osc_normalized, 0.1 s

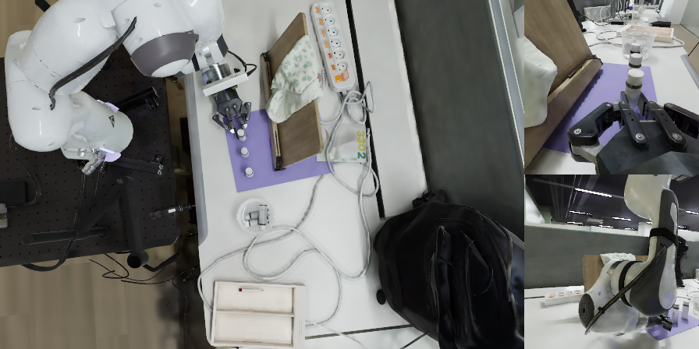R 398 -48 34, 25 -91 -33, -96 -27 0, 23. Camera 435 -314 1084, 1 12 -99, 99 -12 0

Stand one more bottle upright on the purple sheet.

[0.002, 0.001, 0.000, 0.000, 0.000, 0.000, 0.10]
